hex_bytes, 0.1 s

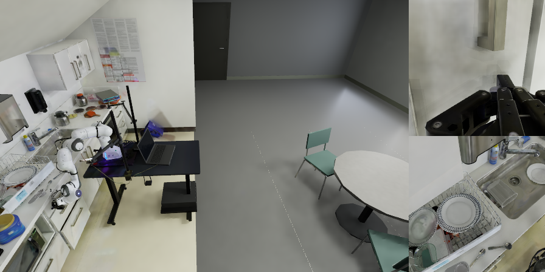R -1422 1688 1300, -85 53 -5, 53 85 3, 2. Camera 1553, 0 56 83, 100 0 0

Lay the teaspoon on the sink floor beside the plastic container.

85A7B96FF7648017F2D47
